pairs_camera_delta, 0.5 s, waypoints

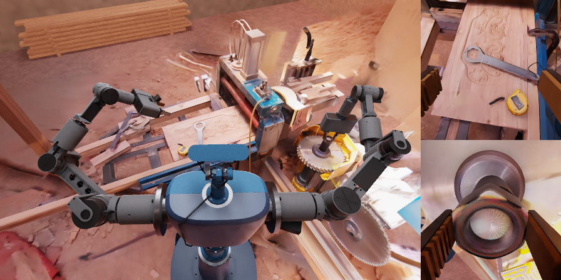R 613 -11 1180, 0 65 76, 99 10 -9, 41. L -210 -143 1058, 66 13 74, 49 66 -56, 65. Camera 992, 0 -65 -76

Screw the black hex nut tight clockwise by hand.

R: position x=+0 y=+0 z=+0 rotation rx=+0.0 ry=+0.9 rz=+1.1 grip=+16 | L: position x=+9 y=+20 z=+12 rotation rx=-1.0 ry=+0.0 rz=+3.9 grip=+1
